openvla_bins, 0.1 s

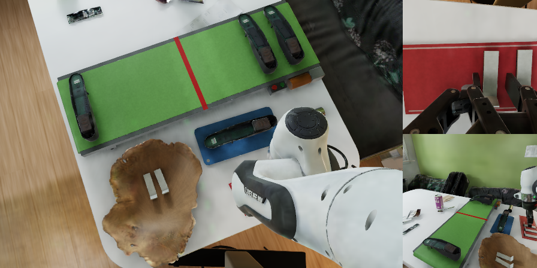R 201 121 825, 8 41 91, -91 41 -11, 37. Camera 854, 1 -24 -97

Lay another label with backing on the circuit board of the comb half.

128 129 129 128 128 128 96
